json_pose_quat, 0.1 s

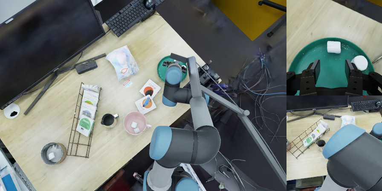R 462 -479 82, 23 -48 -85, -92 -39 -3, 40. Camera 284 3 1372, 14 -17 -98, -74 -67 1
{"arm": {"position": [0.462, -0.479, 0.082], "rotation": [0.143, 0.799, -0.533, 0.239], "gripper": 0.040}}

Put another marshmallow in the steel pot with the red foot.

{"arm": {"position": [0.467, -0.499, 0.071], "rotation": [0.145, 0.798, -0.530, 0.245]}}
